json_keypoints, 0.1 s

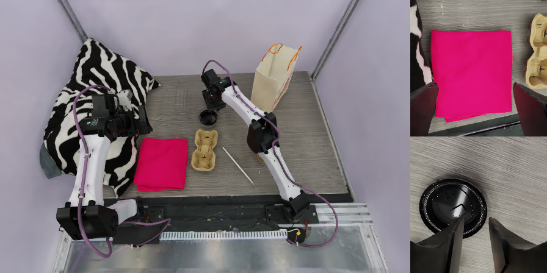R 493 -12 64, 43 14 -89, 33 -94 1, 30. L 283 278 231, 61 -23 -75, -6 -97 25, 87. Camera -170 9 952, 50 2 -87, -1 -100 -3
{"right": {"points": [441.2, -29.2, 171.5, 484.5, 10.9, 64.2, 500.6, -35.9, 64.6]}, "left": {"points": [208.9, 305.6, 322.0, 279.2, 226.0, 244.7, 285.9, 329.7, 218.3]}}

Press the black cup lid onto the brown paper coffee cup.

{"right": {"points": [444.6, -39.1, 155.7, 481.4, 0.8, 45.7, 498.3, -46.6, 45.7]}, "left": {"points": [208.9, 305.6, 322.1, 279.3, 225.9, 244.8, 286.0, 329.6, 218.4]}}
